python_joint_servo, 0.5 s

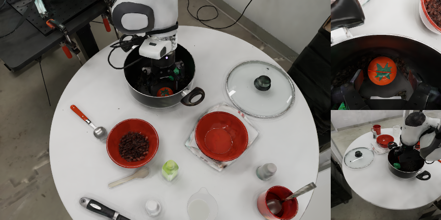R joints 27 54 -27 -121 -37 185 79, 568 -14 53, 26 -27 -93, -49 -86 11, 83. Camera 878 -336 774, -32 34 -89, 74 68 -1
arm.servo_j([0.469, 0.948, -0.476, -2.110, -0.651, 3.220, 1.376])
arm.gripper.move(0.083)

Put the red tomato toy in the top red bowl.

arm.servo_j([0.422, 1.019, -0.434, -2.039, -0.625, 3.225, 1.388])
